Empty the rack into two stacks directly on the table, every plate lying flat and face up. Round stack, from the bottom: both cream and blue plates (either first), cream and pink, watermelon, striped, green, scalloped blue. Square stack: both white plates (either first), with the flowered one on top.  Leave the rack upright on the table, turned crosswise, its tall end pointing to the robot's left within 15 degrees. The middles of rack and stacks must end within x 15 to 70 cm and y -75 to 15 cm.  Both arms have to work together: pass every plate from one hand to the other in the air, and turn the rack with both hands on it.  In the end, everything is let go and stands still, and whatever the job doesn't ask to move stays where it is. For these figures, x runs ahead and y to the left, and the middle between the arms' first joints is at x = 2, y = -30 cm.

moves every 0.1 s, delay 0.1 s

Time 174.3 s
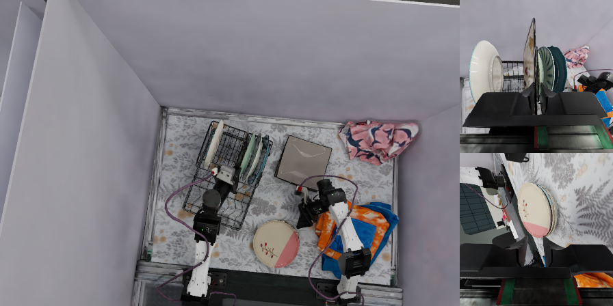C582 R570859223427559465542579544033 L504788280549527583587475458012

R506505500502498495500 L493419490508500489490
R504502499501499497500 L495413487514500491490
R502500499 L497408484519501491490
R500498499 L497411482521501491491
R499497499 L497422484521502493500
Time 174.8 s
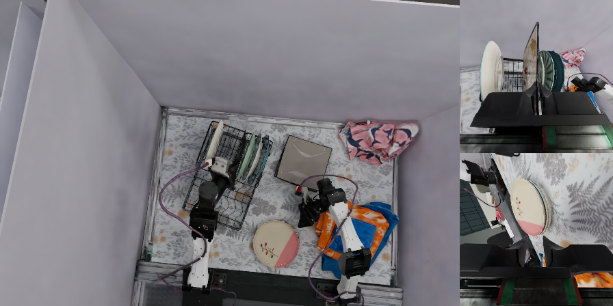C582 R572861223431563465545576547033 L502780280547532582587468462005

R499497499 L499435489519502493500
R499497499 L500443493518502494500
R499497499 L501445494518502494496
R499497499 L501445494518502494496
R499497499 L501446494518503494496
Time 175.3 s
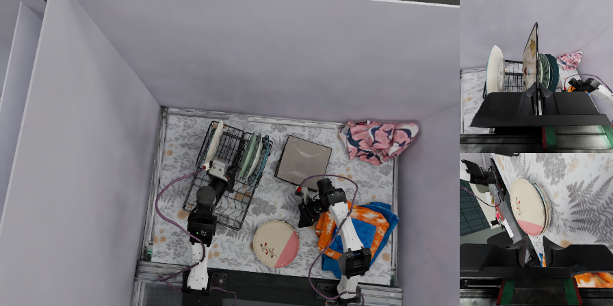C582 R572861223431563465545576547033 L501776279547530583587467463005

R499497499 L502448494518503495496
R499497499 L504455495516503496496
R499497499 L505465497514503498496
R499497499 L504472499512502499496
R499497499 L502478500510501499496
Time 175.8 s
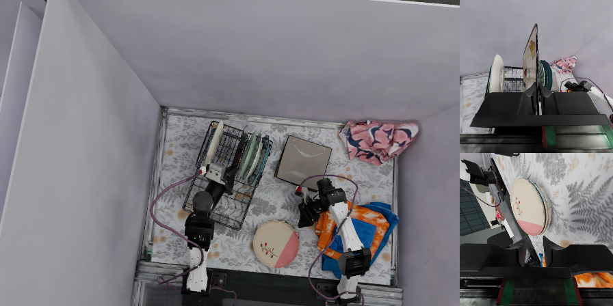C582 R572861223431563465545576547033 L502768278550521584585467458005

R499498499 L501482499508500500496
R499498499 L500486499506499500496
R499498499 L499490498504499500496
R499498499 L498493498503499500496
R499498499 L497494498
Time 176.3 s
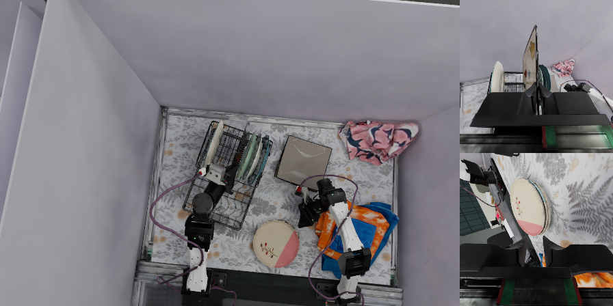C582 R572861223431563465545576547033 L502765278550516585584468456005

R499498499 L498496499
R499498499
R500498499 L499503504
L499508506
L499510507
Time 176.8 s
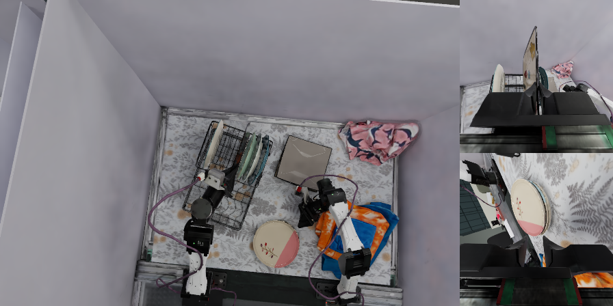C582 R572861223430562465545576547033 L502761276551513585584470455005

L500510507
L500506505
L500503504
L499502503
L500502503
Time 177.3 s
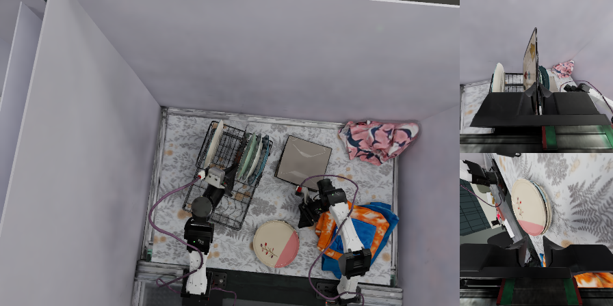C582 R572860223430563465545576547033 L501763277550514586584469456005

L500502503
L501502503
L500502503
L500502503
L500502502
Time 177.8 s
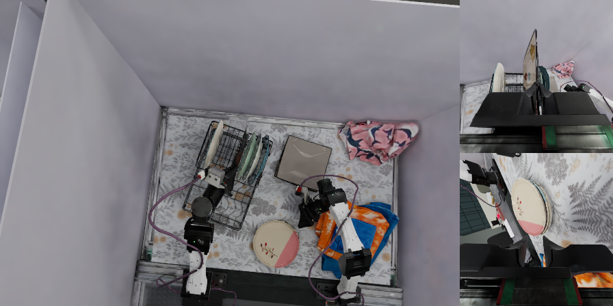C582 R572860223430563465545576547033 L501763277550514586584469456005

L501502502
L501502502
L501502502
hold
hold
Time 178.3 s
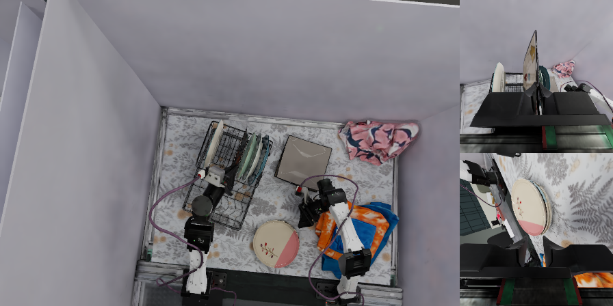C582 R572860223430563465545576547033 L501764278550515585584469456005

L500498499
L500497498
L500497498
R501495500499503500522 L497495491502500502496
R503490500499506499522 L494492483503501503496
R506477499498512500517 L487486465505502506496
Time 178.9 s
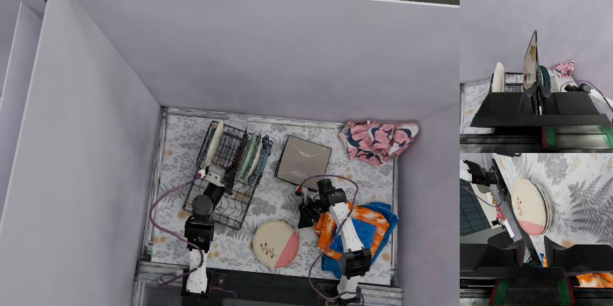C582 R572860223430562465546576546054 L501764278550515585585470456005

R508465500498518500500 L482480446507503509496
R510456502498524500500 L477474425509504511496
R510453503498527501500 L477469412511505513496
R509453504497528501500 L483473405512508514496
R509456504496528501500 L489484407511509515496
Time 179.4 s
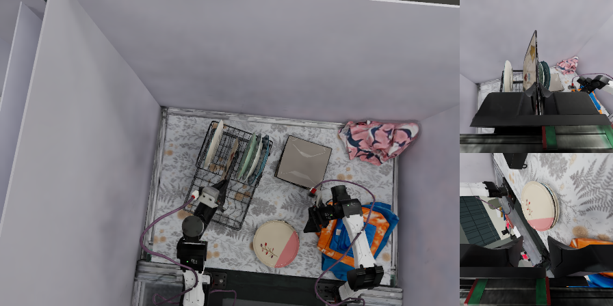C582 R578844220424562483556577531055 L493754258549509587587485453005

R508457505496528501500 L496502414508511515496
R509459505495529502500 L500517421505510516496
R509459505495529502500 L506529429505511516496
R510458505496529502500 L510536433505512516496
R510459506496529502500 L516543438507514515496
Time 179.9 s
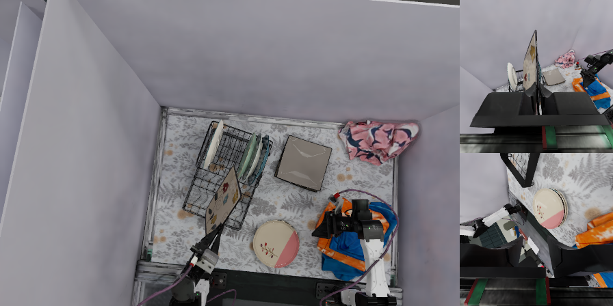C582 R582826218422562507562578507055 L492750224557502582582508444005

R510460506496529502500 L520545442510516515496
R511463506496530502500 L525550453512518514496
R513465507496530502500 L529549462515520513496
R514469508496530501500 L532549475517521512496
R515470510496529500500 L532548485519520511496
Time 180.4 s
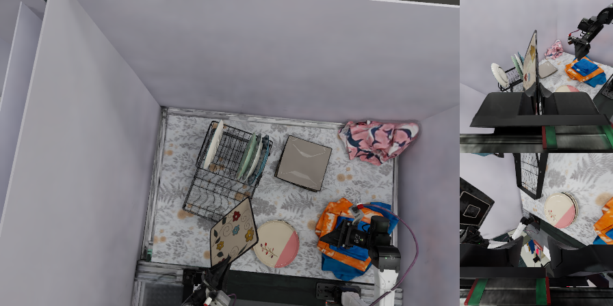C582 R586808214425558530557581485055 L501767198575499566564526428005

R513478513497525499500 L533547496520517510496
R512483516498520498500 L532548505521513509496
R510489519500514498500 L535547511523511508496
R509493520502510497500 L537545513525510507496
R507497519503507497500 L540542516527510507496
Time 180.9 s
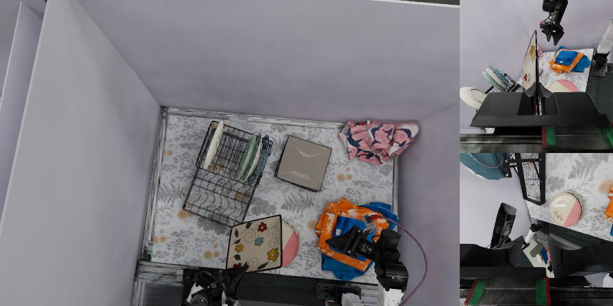C582 R588802212430560540551580469055 L516789191592499539536544418005

R507497518504505496500 L542539516529511506496
R506497518505504496500 L543537518531512505496
R506497518505504496500 L544537519532513505496
R505498517505504497500 L541536522532513505496
R504500514503502498500 L538534522532515505496
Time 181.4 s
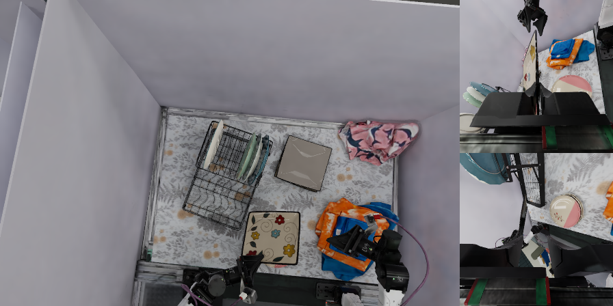C582 R589801214433560544551580469055 L532810198597503525518563424005

R502502510 L528525517529513503496
R501502506 L519512513528511501496
R500501502 L509497507524507498496
L505490502520505497496
R499499497 L502491500516504497496
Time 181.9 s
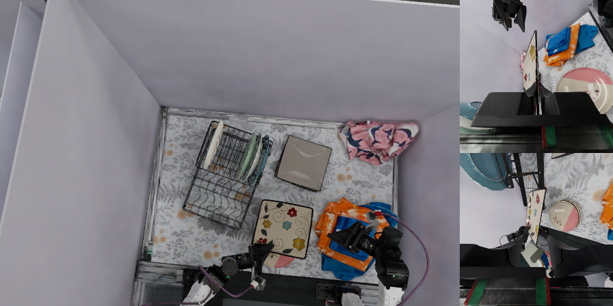C582 R589802217434561545552580469055 L540819203599504514506575434005

R499499497 L501497499512503499496
R499499498 L500502500509502500496
R499499498 L500505501507501501496
R499499498 L500506502506500501496
R500499498 L500505502504500501496
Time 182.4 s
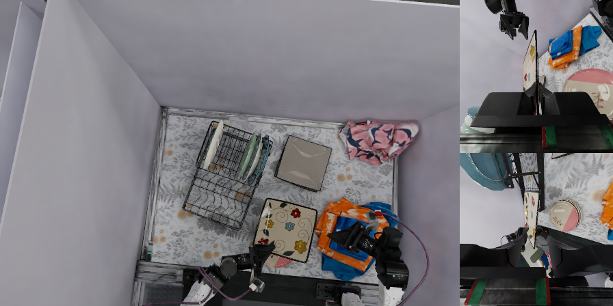C582 R589802217434560545552580469055 L540817203599502512506580440005

R499499498 L500502502503500500496
R499499498 L500498502
R499499498 L500496501
R500500498 L500495500
R500500498 L501494499
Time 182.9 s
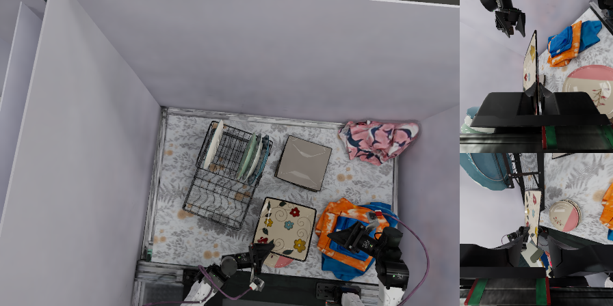C582 R589802217434560545552580469055 L540819203599503512504581441005

R500500498 L501495499
R499500498 L501495500
L501495500
L501495500
L500495500
R497504498 L500495499
R494508498 L500495499
R488517497 L500495500
R484525498 L500495500
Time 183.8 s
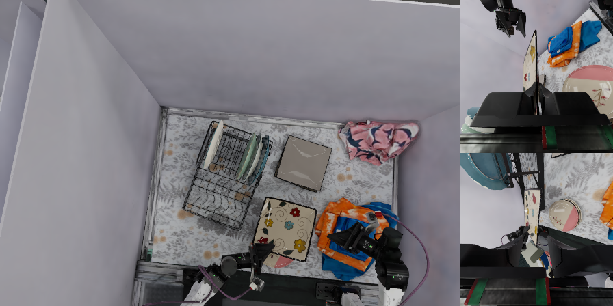C582 R589803216434560545552580469055 L540819203599503512504581441005

R480530500 L500495500
R481530503 L500495500
R484526507502504498500 L500495500
R487523509503504498500 L500495500
R491516511503504498500 L500495500
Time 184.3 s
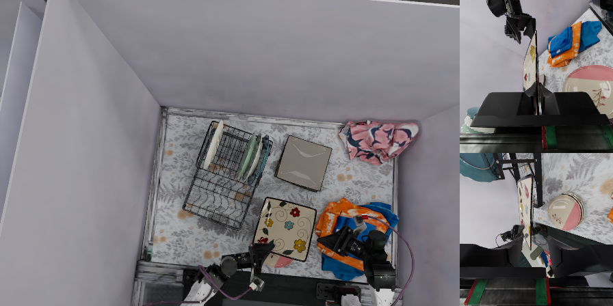C582 R581813212432560542552580469055 L540819203599503512504581441005

R494511512503504498500 L500495500
R495508513502504498500 L500495500
R493508511501504498500 L500495500
R486513511500503498500 L500495500
R480516512500503498500 L500495500
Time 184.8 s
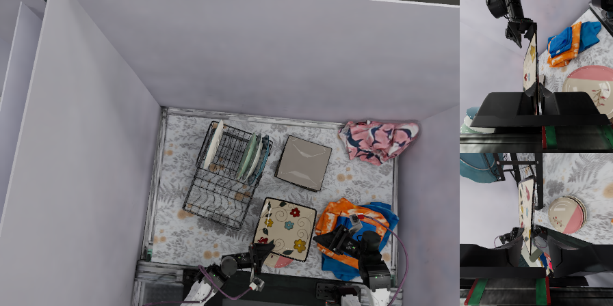C582 R578814213433560544552580470055 L540819203599503511504580441005

R474518514500503498500 L500495500
R472519517501504499500 L500495500
R476517518501505499500 L500495500
R481517519500506499500 L500495500
R489514518500506498500 L500495500
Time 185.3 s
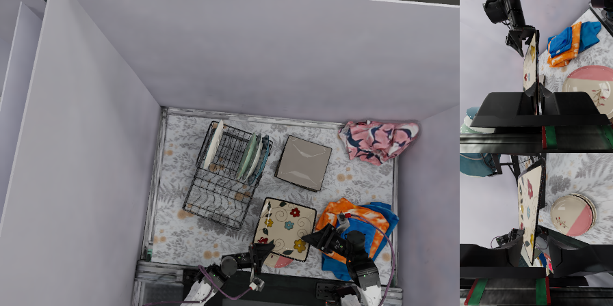C582 R568818214432560542553580472055 L540819203599503511504580441005

R495512516500506498500 L500495500
R498512513500505498460 L500495500
R499511511500504498460 L500495500
R499512510500504498460 L500495500
R499512509499503498483 L500495500
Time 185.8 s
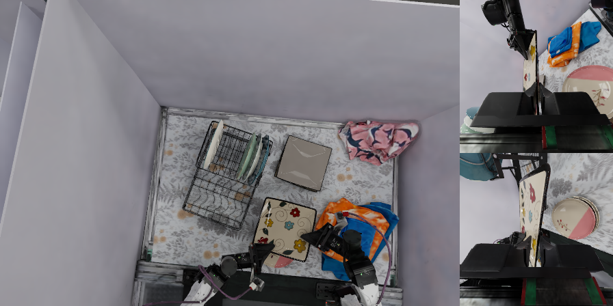C582 R567818216433560544552580471012 L540819203599503512505580441005

R498510508499503499488 L500496500
R498507506500501499494 L501495499
R499506504501501499494 L501495499
R500505502501500498494 L501494497502501498496
R500504501 L502494497503501498496
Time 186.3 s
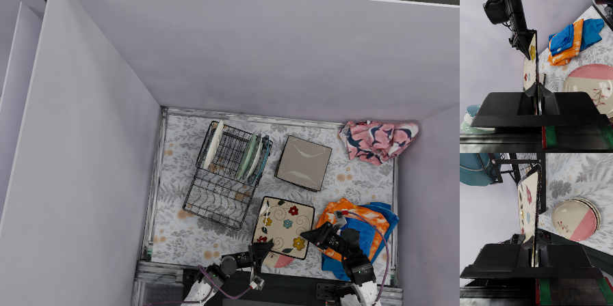C582 R567820218434560545551580468006 L539820204599504514505580440005

R501502501 L502493497503502498496
L502492497503502498496
L502492497503502498496
L502492497503502498496
L502492497503502498496
L502492497503502498496
L502491497503502498496
L502491497503502497496
L502491497503502497496
L502491497503502497496
L502491497503502497496
L502491497503502497496
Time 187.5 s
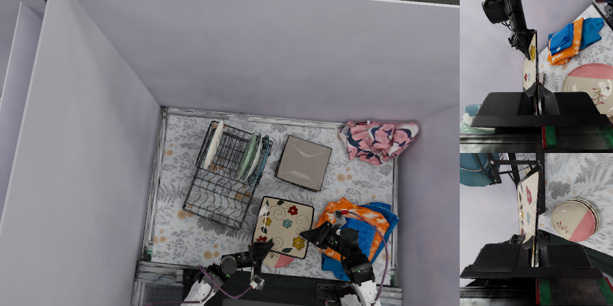C582 R567821218434560545552580468006 L539820204599504514505580440005

L501491497503501497496
L501491498503501497496
L501491498504501497496
L501490498504501497496
R500498501 L501490498504501497496
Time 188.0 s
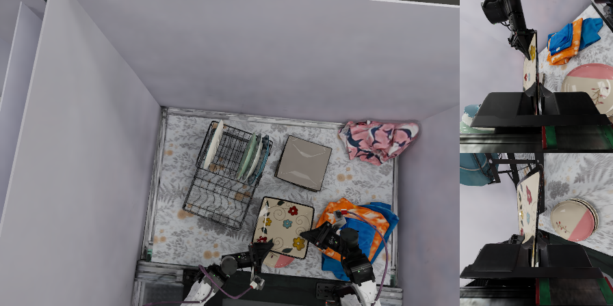C582 R567821218435561545552579469007 L539821204599505514505580440005

R500498501 L501490499504501497540
R500498501 L501490499504501497540
R499497501 L499494502502499498540
R496489498501500505494 L496515518493492504508
R491478497502499510494 L498544525483489511505
R488472497504498512494 L500560525478490515500
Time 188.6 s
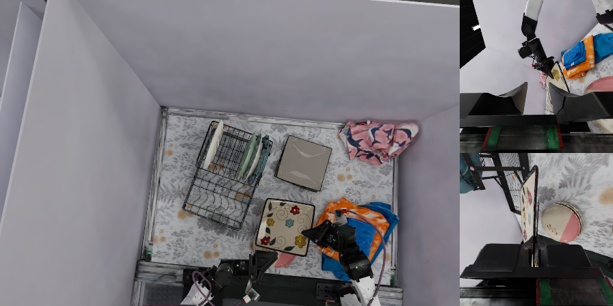C582 R570828218443570544560571465006 L540802197599486502514590459050

R488472497504498512494 L499558521478491515500
R488473497504498512494 L498553515480493514500
R488476498504497511494 L497544509483495512500
R490482498503496509494 L498532503487497509500
R493491498501496506494 L497524493490499508500
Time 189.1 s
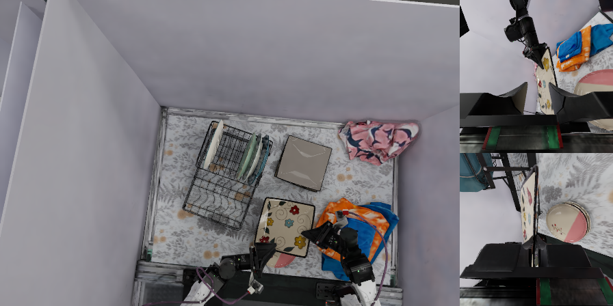C582 R568822218438563547554578468006 L540812203599495511510585449050

R496497499500497503494 L495518484492500506500
R501501505 L490514470492500506500
R506504512500499501494 L487511460492501505500
R516511529502500500494 L482506468488499505483
R527519547503502498494 L477504483484495504483
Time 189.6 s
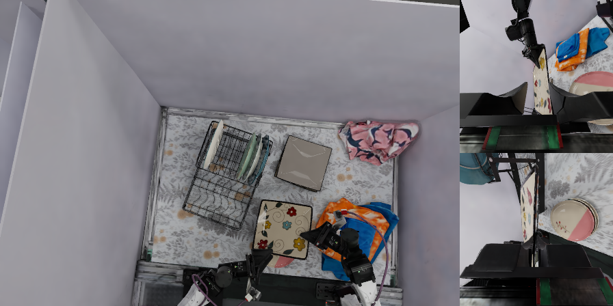C582 R567820218433559545551581470006 L536809193599492512513584447046

R535527561504502496494 L472497510479489503486
R537529567506502495494 L470487525477486500500
R535525566508500496494 L467476533477485496500
R531521563510498497494 L469473530477488494500
R529519562510496498494 L473477528476492494500
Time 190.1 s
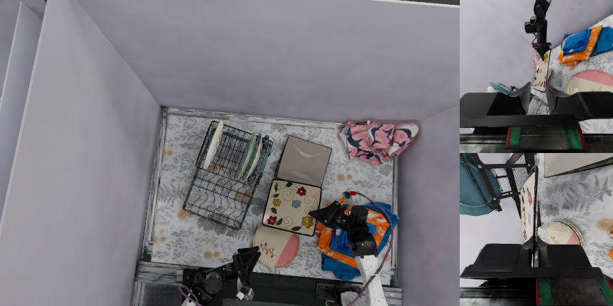C582 R581832242437559550550580467006 L522803205592493538532570436033

R528520562510496498494 L475479529476493493500
R528522561509496499494 L475481530476494492500
R529525560508497499494 L475482531477494492500
R529527559508497499494 L474482532478494491500
R529527559508498499494 L473482534478494490500
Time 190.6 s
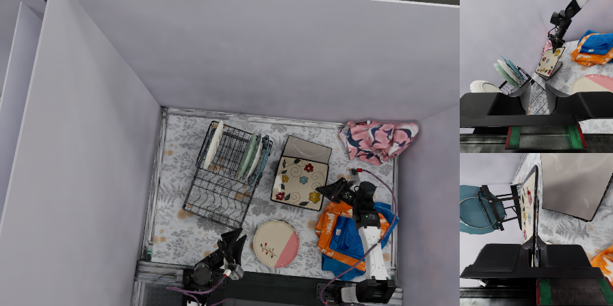C582 R591841267436553555549584476006 L508796223581496558553547430033

R527528555508498500494 L472483536478494490500
R526529552507498500494 L470483537479494489500
R521531538506498500494 L469484538479493489500
R516533527504498499494 L467487539479493488500
R510529512502498499494 L466487539480492488500
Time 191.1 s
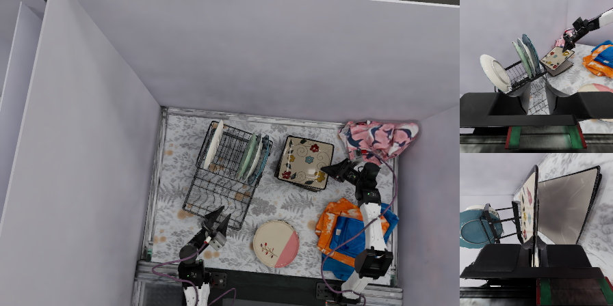C582 R599853286435548560548586483006 L491792244568503573571520433033

R505523504 L465486540481492488500
R503512501 L465488542480492487500
R503505500 L464490543480491487500
R503506498 L465493542480491487500
R503508497 L466496541481490487500
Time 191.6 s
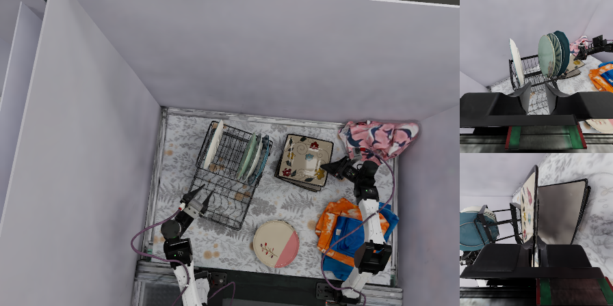C582 R599857288434546560547587486006 L474788264557510582582495444033

R504509497 L478499536484492489500
R504509497 L488501531487494491500
R504509497 L501501520492498494500
R504508497497500499494 L508498512495500497500
R503507497497500499494 L510496503498502499500
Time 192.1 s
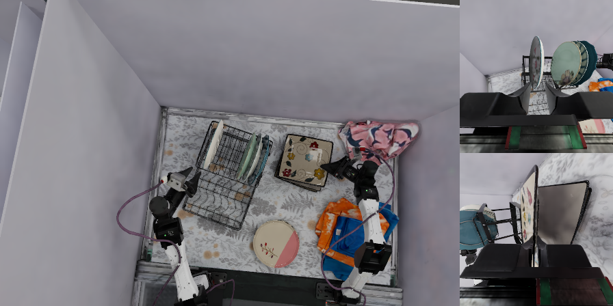C582 R600857288434546559549586487006 L465790278548517586587479456033

R502505498 L512492499500503500500
R501501499 L511492497500504500500
L510493497500504500500
R500497501 L510493497501504501500
R500497501 L510493497501504501500
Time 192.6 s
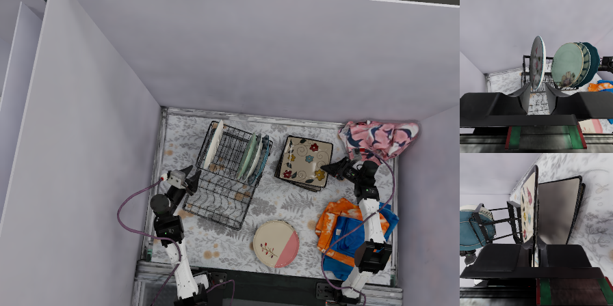C582 R600859287434548558549586485006 L466790278547517586587478457033

L509494497501504501500
L506496497500503501500
L503499498
L502502499
L502503499
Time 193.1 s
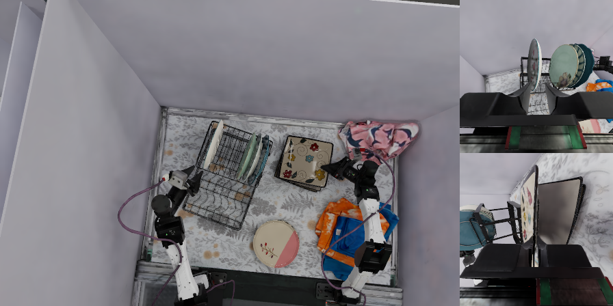C582 R600859287434548558549586485006 L468787278549517586587478455033

L502502500
hold
hold
hold
hold
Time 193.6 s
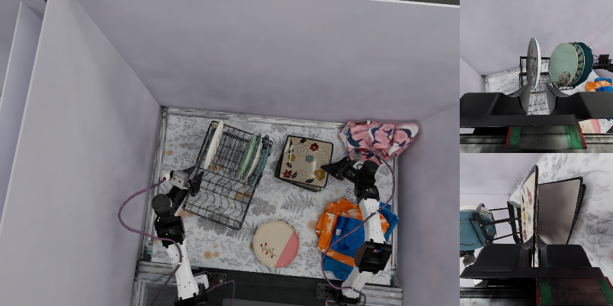C582 R600859287434548558549586485006 L469788278550518585586478454033

hold
R499505499501502500494 L502502504
R500510497502504500494 L505503509
R500520496503506500494 L509504517
R500526494502507499494 L510504523
R501521498502506497494 L508500525502498500500
R503515503503506495495 L506496523503497500500
R506517503499507492495 L504492522504496500500
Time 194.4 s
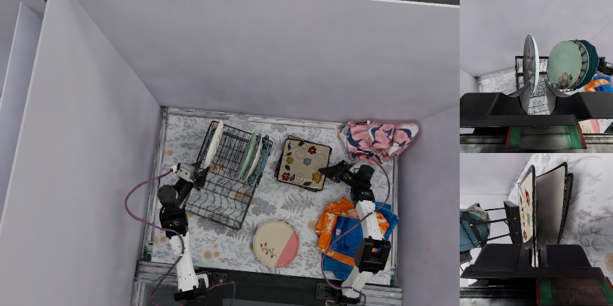C582 R600868285435546560548587486006 L475793284553521582584476451033

R507524501496507490495 L504490521505495500500
R508527500494507487521 L506490524505495500500
R509531500493507485521 L508492527504495500500
R510528498492507486519 L506493526503495499500
R512523496492506488500 L504493522503495499500
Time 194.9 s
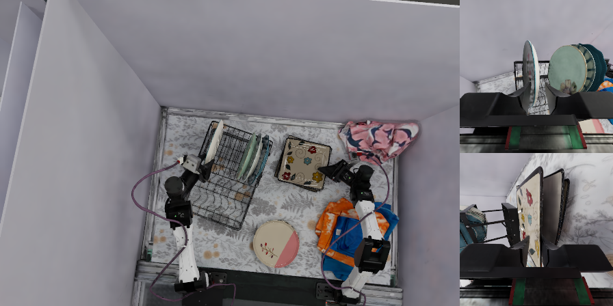C582 R601869286438548562551585486027 L480794292553520582584478450033

R519515493493506489500 L499492514503495499500
R526507490493506490500 L495489509504495499500
R533495487493506491500 L495487506504496499468
R540482486494505491500 L496487505504496499468
R539475487495505492500 L496487504504496499479
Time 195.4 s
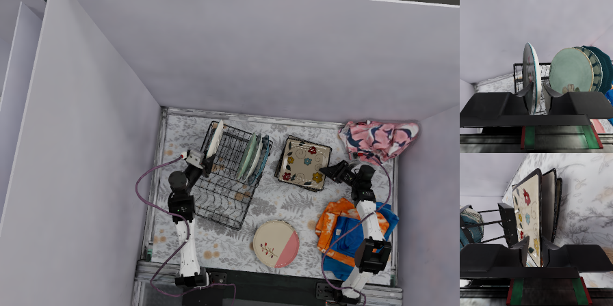C582 R605868284440551561553583483027 L481795294553521582584478451013

R534474487496504493500 L496488504504496499488
R520488486495502493500 L496488504504496499488
R509509484491502494500 L496488504504496499488
R504531483487502494500 L496484504504496499490
R504541484485503495500 L497479503504496499490
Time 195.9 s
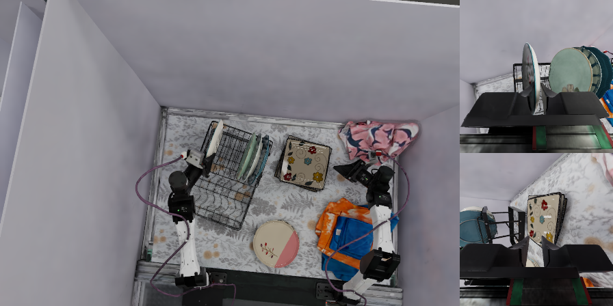C582 R613851285441546566554583491027 L481795294553521582585477452013

R505542485485503494500 L498469502504497500490
R505541486486503494500 L499459501504498500490
R505539487486504494500 L500446499506498500490
R506536489487504495500 L500434495510498500490
R506532492489505496500 L501420492516498499490
